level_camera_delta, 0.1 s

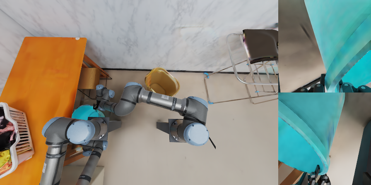R -441 1151 95, -15 66 -74, 92 37 15, 87. L -469 1194 -55, -3 66 75, -88 -37 29, 22. Camera 1514, 0 96 27, 100 0 0

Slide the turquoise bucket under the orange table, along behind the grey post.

R500500500500500500501 L505499479500477500478
